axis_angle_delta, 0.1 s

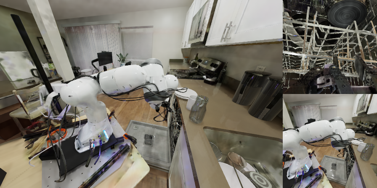R 690 -70 -192, 56 -39 -73, 59 81 2, 28. Camera -41 -497 405, 54 72 -45, 80 -60 0

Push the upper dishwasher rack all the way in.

position: -2.9 2.6 2.4; rotation: -0.88 -0.46 0.03 2.2; gripper: 6.3
